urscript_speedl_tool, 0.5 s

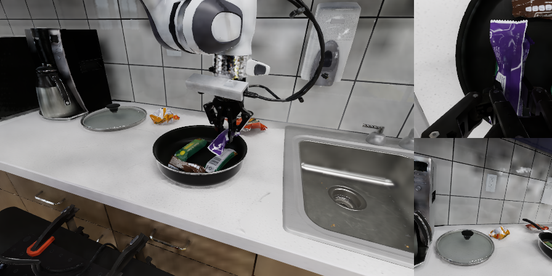R 54 260 497, -1 100 2, -85 -2 52, 27. Camera 362, 0 47 88, 100 -1 0

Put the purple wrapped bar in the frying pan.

speedl(in_tool([-0.024, 0.113, 0.049, 0.00, 0.00, 0.05]), a=5)
rq_move(255)
